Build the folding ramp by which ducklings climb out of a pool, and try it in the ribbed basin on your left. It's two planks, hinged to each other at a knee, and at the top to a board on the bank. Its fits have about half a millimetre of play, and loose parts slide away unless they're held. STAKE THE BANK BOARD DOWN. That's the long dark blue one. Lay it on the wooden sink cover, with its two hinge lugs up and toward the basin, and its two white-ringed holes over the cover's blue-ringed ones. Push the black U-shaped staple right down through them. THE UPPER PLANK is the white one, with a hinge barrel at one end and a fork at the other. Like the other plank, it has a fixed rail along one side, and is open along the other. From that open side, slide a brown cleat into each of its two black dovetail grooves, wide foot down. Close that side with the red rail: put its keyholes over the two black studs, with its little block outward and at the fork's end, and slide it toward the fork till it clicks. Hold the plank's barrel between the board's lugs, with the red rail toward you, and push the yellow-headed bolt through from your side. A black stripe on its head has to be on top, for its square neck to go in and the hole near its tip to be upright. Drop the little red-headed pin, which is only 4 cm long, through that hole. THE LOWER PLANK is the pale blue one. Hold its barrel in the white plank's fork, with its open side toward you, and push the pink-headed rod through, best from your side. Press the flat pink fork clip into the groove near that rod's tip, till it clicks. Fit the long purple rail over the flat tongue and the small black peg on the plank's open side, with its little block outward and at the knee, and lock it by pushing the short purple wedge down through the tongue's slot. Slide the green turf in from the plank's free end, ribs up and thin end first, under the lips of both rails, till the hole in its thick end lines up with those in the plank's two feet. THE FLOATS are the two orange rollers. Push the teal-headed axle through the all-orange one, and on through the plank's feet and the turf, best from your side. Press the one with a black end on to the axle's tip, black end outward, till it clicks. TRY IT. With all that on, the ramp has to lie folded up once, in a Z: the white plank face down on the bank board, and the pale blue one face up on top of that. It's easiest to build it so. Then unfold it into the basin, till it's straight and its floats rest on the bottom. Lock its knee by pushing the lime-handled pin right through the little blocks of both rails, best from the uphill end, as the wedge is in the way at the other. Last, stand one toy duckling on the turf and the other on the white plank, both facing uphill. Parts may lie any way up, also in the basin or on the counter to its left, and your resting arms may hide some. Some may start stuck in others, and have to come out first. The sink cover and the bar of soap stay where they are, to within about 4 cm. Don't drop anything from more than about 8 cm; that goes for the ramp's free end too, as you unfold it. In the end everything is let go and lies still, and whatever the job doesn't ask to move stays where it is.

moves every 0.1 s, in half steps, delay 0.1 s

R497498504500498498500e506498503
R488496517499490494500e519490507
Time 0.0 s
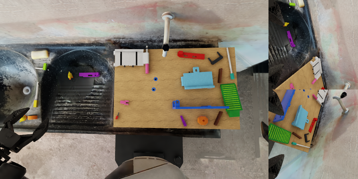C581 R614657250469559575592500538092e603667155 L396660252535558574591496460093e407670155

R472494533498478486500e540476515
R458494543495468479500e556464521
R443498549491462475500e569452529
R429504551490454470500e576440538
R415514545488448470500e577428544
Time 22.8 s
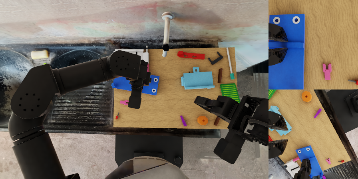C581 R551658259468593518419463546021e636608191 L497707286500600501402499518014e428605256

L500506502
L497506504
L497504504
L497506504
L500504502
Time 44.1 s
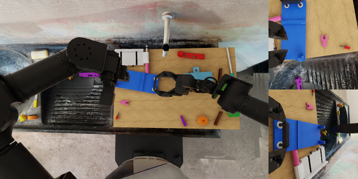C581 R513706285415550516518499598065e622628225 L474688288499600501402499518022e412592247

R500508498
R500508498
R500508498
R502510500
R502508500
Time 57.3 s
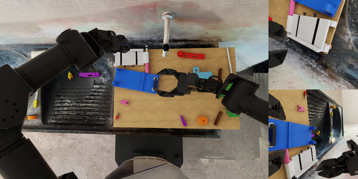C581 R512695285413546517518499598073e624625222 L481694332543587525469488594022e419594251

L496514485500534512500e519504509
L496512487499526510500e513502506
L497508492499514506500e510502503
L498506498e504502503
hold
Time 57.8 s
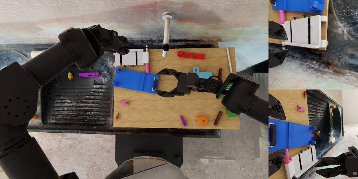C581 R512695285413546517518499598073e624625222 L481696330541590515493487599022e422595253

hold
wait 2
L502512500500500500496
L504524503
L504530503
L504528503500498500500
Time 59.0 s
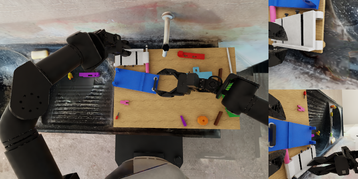C581 R512695285413546517518499598073e624625222 L482706330540590515492487599019e425601255

L508512503
L504502503
L502502500500500500481
L502502498500500500481
L500502500500500500489
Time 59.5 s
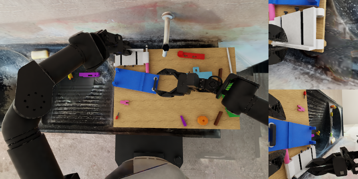C581 R512695285413546517518499598073e624625222 L483707331541590515492487599010e426602255

L500502500500500500493
L500502498500500500493
L500502498500500500493
L500492500
L500480500
L500456500
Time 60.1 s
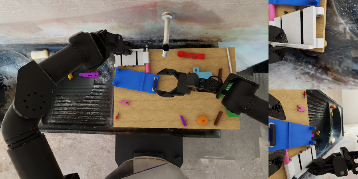C581 R512695285413546517518499598073e624625222 L484706330541590515492487599007e426600255

L498438502
L499426506
L501424504
L501452504
L499480504
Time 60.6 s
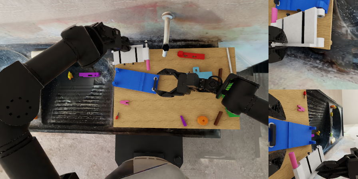C581 R512695285413546517518499598073e624625222 L483692330540590515492487599006e425593253

L498496500
hold
L498496502
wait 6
R494492497504496501500e500498502
R477468489514482502500e495494509
R455438472528462504500e489490521
R441418456540444503500e481482534
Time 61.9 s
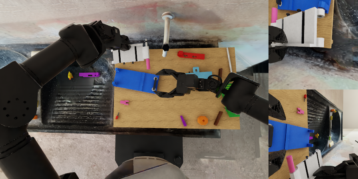C581 R509692283411544511508492599073e623624223 L483691331541590515492487599006e424592252

R442416438549430498500e474474541
R458430422556420489500e470468544
R483452415561414482500e468460544
R514478425564410472500e464454544
R545504449565412462500e462450541
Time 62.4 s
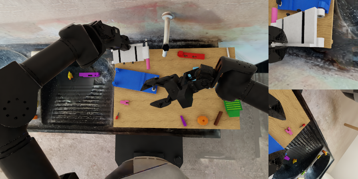C581 R502677260428562469434452558073e616615234 L483691331541590515492487599006e424592252

R569514485566418456500e463448537
R584516519565428452500e464450530
R585508545561438454500e469452524
R575498558552450460500e471458518
R557492556538466469500e478468513
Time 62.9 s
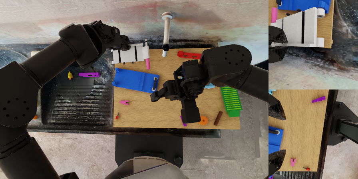C581 R523681265481597484404478482073e608604241 L483691331541590515492487599006e424592252

R533490537523482481500e487480508
R510494513509492493500e494492503
hold
hold
hold
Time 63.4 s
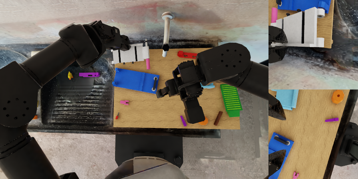C581 R528680270490599492404488473073e606601243 L483691331541590515492487599006e424592252

hold
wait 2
L511494493498498498495e500496498
L538482475497492494495e499480494
L566468444493484489495e496462485
L579460407489482491495e493448479
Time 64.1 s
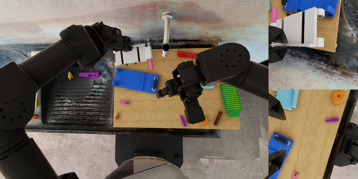C581 R528680270490599493405488473073e605601243 L490688326544588516484490598006e424588251

L571464378486484496495e491440473
L551472355483488504495e494440471
L526482348482490512495e494446469
L507488370486496512495e493458473
L499492415493500509495e496474483
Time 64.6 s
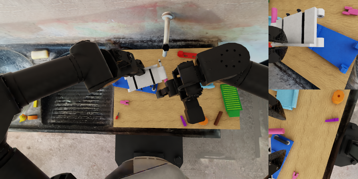C581 R528680270490599493405488473073e605601243 L501681292539592508471503596006e422576245

L495498465497500506495e499490494
L499500492
hold
hold
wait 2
R500500500500500500460
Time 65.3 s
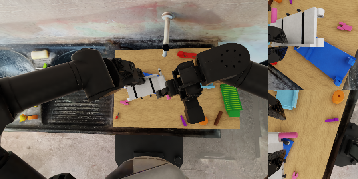C581 R528680270490599493405488473073e605601243 L501681288537593507471504596006e422574243

R500500502500500500460
R500500500500500500463
R500500500500500500482
R500500500500500500493
hold
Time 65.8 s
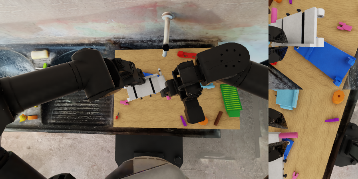C581 R528680270490599493405488473030e605601243 L501681288537593507471504596006e422574243

hold
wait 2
R498504500
R498508498
R496512497
R496512497
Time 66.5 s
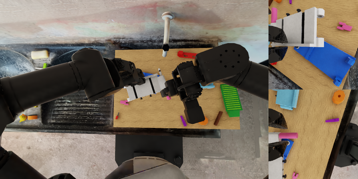C581 R528681270490599493405488472029e605601243 L501681288537593507471504596006e422574243

R497510496
R499508496
R499508496
R498510498
R498508498
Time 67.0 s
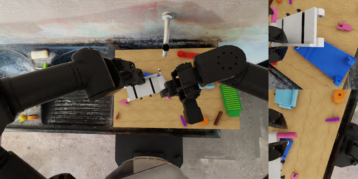C581 R527682269490599493405488472029e605602243 L501681288537593507471504596006e422574243

R498508498
R498508498
R498508498
R498508498
R498508498
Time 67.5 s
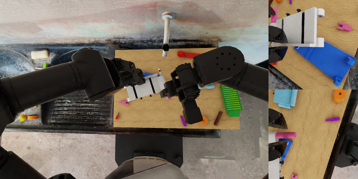C581 R527684269490599493405488472029e605603243 L501681288537593507471504596006e422574243

R498508498
R498506498
R498506498
R498508498
R498508498
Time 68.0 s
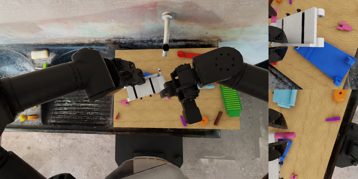C581 R527685269490599493405488472029e605603243 L501681288537593507471504596006e422574243

R498506498
R498502498
R498502498500500500470
R498502498500500500470
R500502500500500500480
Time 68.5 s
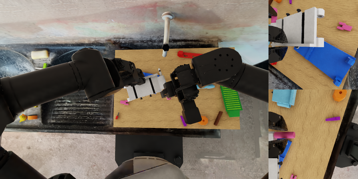C581 R527685269490599493405488472016e605604243 L500681288537593507471504596006e422574243

R500502500500500500484
R500500500500500500484
R500500500500500500484
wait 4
R503500492
R504500484
R507500481
R507498481
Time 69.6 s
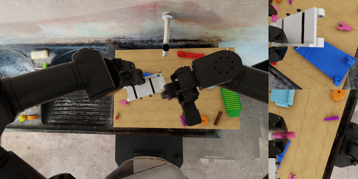C581 R527686267490599493405488472017e606604243 L500681288537593507471504596006e422574243

R507498481
R509496481
R508496483
R506496483
R506498483
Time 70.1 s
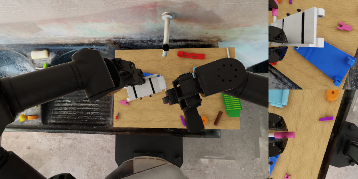C581 R529686262490599493405488472017e609604240 L500681288537593507471504596006e422574243

R506498483
R506496483
R506496483
R506496483
R508496483
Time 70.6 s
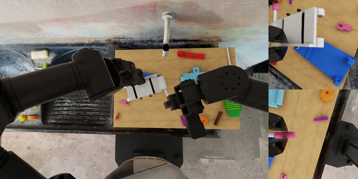C581 R530685257490599493405488472017e612604238 L500681288537593507471504596006e422574243

R508496483
R506498485
R506498485
R506496483
R508496483
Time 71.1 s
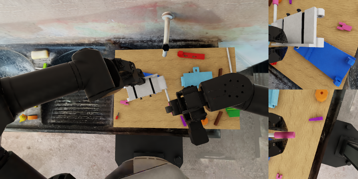C581 R531685253490599493405488472017e614604235 L500681288537593507471504596006e422574243

R506498485
R505498491
R505498493
R505496491
R505496491
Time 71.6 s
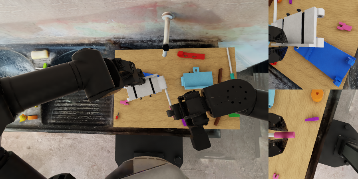C581 R532685249490599492405488472017e616604233 L500681288537593507471504596006e422574243

R503498490
R503498490
R505498493
R505498493
R505498495
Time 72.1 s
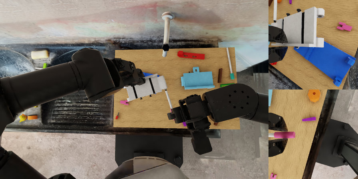C581 R533685246490599492405488472017e618604232 L501681288537593507471504596006e422574243

R503496496
R503496496
R503498496
R503498496
R503498496
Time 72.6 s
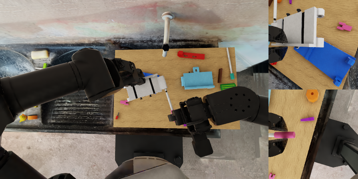C581 R534685245490599493405488472017e619604231 L501681288537593507471504596006e422574243

R502498498
R504498499
R504498499
R502498498
R502498498
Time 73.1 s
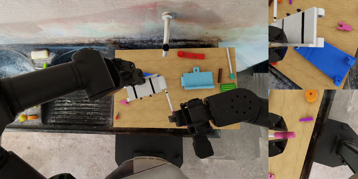C581 R534685244490599492405488472017e619604230 L501681288537593507471504596006e422574243

R503498496
R503498496
R502498498
R504498499
R504498501
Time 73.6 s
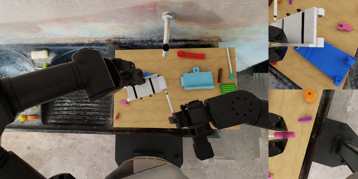C581 R534685242490599492405488472017e620605229 L501681288537593507471504596006e422574243

hold
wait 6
R502504498500504500490e505504495
R513516496500516500490e519518478
R527532491498532500490e534534456
R543544481496546497490e545542435
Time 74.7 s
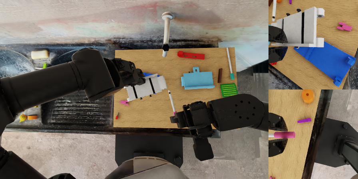C581 R538688243489599495402489484016e624607223 L501681288537593507471504596006e422574243

R556548473497554496490e547544417
R564546462495558493490e545538407
R565540454493556491490e537526406
R561532452495550491490e528516413
R550522456495540491490e520506428
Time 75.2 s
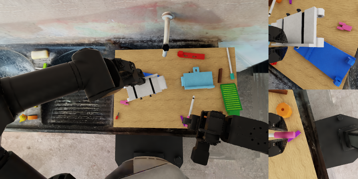C581 R552698237494600497405495530016e633615206 L501681288537593507471504596006e422574243

R530512468495524495490e510502457
R510504485498508500490e504500482
hold
hold
hold
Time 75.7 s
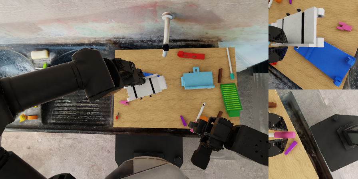C581 R558700232496600496410498544017e634616199 L501681288537593507471504596006e422574243

hold
R495512526498502500490e494504527
R488534579498508500490e479508580
R482548625500512498490e463506614
R488538609501510496490e463500596
R495516552e480498546
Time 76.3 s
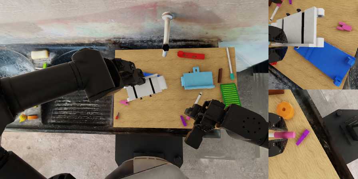C581 R555706248496600495413499549017e631617211 L501681288537593507471504596006e422574243

R500504512
hold
hold
hold
R500504502
R500506500
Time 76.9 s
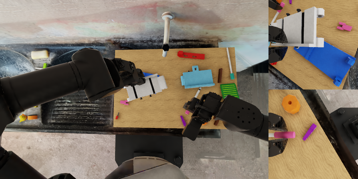C581 R555708252497600495413500550017e629617216 L501681288537593507471504596006e422574243

R500508498
R500508498
R500508498
R500506500
R500506500
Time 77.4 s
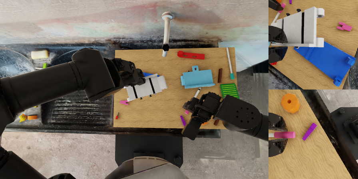C581 R555709252497600495414500550017e629617216 L501681288537593507471504596006e422574243

R500506500
R500506498
R500506498
R500506498
R500508498
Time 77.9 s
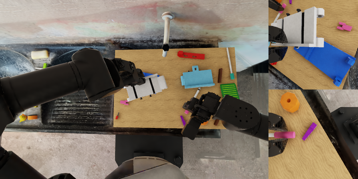C581 R555710252497600495414500550017e628617216 L501681288537593507471504596006e422574243

R500508498
R500506498
R500506500
R500506500
hold
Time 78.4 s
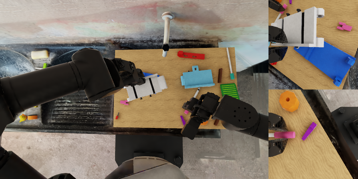C581 R555711252497600495414500550017e628618217 L501681288537593507471504596006e422574243

hold
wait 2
R500502498502500500514
R500500498502500500513
R500474498500500500511
R500450500498500500505
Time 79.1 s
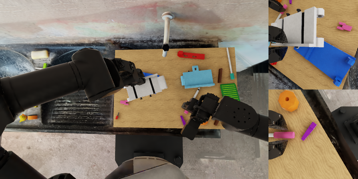C581 R555711252497600495414500550026e628617216 L501681288537593507471504596006e422574243

R497424508502500500495
R497414508502498500494
R497444508504498503495
R499480508
hold
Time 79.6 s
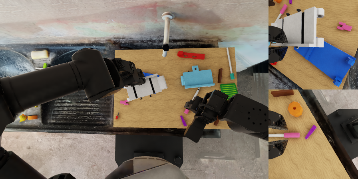C581 R555697252497600495414500551023e630613214 L501681288537593507471504596006e422574243

hold
hold
R499498504e500500502
R504498515502496498500e497500504
R510498532504494499500e497502508
R514502544504492499500e495504509
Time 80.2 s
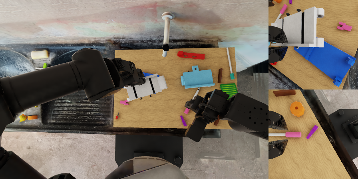C581 R555696254497600496413499549023e630613214 L501681288537593507471504596006e422574243

R521502553504492499500e494508511
R526502562504490499500e494508511
R533502569504488499500e492510513
R541500570504488499500e492512515
R547500569504488497500e492512515
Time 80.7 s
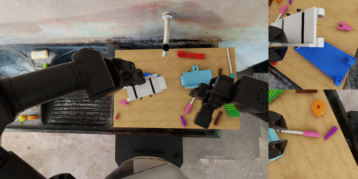C581 R563696271498600500407498538023e628616218 L501681288537593507471504596006e422574243

R552502567504488497500e490514515
R556502562503488496500e490516515
R561502556503488496500e490516515
R562504549500488498500e490516513
R564506539498490498500e490516513
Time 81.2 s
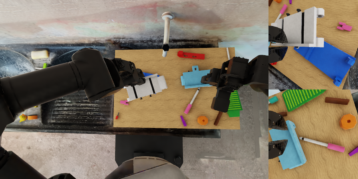C581 R576696284501600503403500526023e626619221 L501681288537593507471504596006e422574243

R563508528498490498500e491516511
R558510520498492500500e493516509
R553512513498494500500e493516507
R546510506496494499500e493514507
R536510503496494499500e493512507
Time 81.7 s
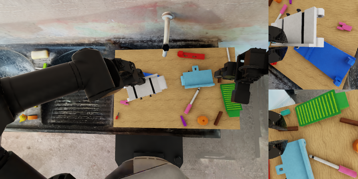C581 R591698290502600501401501517023e624622223 L501681288537593507471504596006e422574243

R526508501e495508505
R514506500e498506502
R504504499e498504502
hold
hold
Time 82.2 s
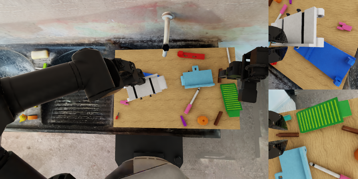C581 R595699290502600500401502515023e623624224 L501681288537593507471504596006e422574243

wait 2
R501512496
R501524494
R497530492
R499528492
R499526494
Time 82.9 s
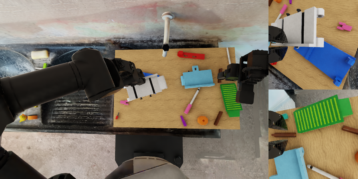C581 R595705289502600500401502514023e623625223 L501681288537593507471504596006e422574243

R501528496
R500520498
R498518500
R497520504
R498514502
